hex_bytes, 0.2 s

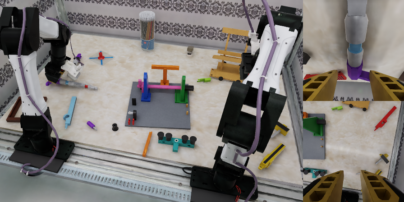R 302 506 614, 3 91 41, 100 -1 -6, 25. L -414 717 883, -29 95 11, -25 3 -97, 49. Camera 755, 0 70 71, 100 1 0

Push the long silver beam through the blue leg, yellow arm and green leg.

800800800800800800BB07FE7FE8467EA80180575F
